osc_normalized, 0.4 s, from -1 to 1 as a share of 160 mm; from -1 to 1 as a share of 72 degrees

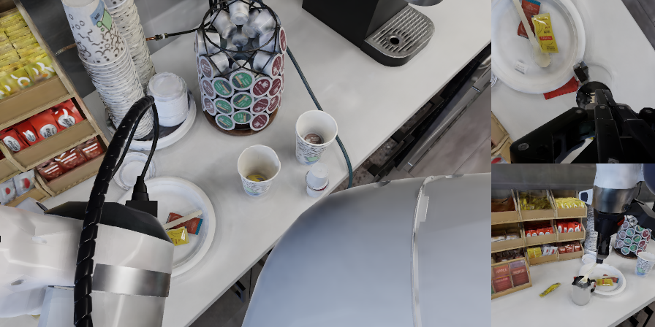R 507 323 208, 11 -8 -99, -79 60 -13, 2. Camera 294 238 805, 35 -29 -89, -65 -76 0

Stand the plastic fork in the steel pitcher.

[0.007, 0.007, -0.188, 0.000, 0.000, 0.000, 1.00]
